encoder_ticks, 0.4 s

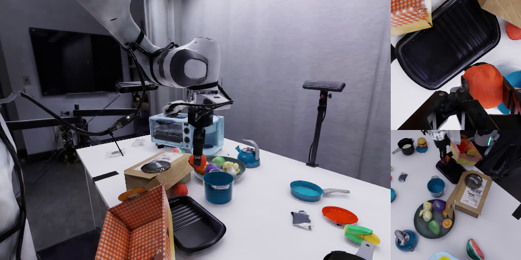R joints -1 -5 9 -135 6 127 45, 467 82 202, -7 6 -100, 64 77 0, 42. Camera 105 -411 458, 57 78 -25, 81 -59 -3
2034,1987,2154,507,2111,3496,2559,42

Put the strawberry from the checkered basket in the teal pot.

2053,2196,2171,699,2011,3542,2736,2
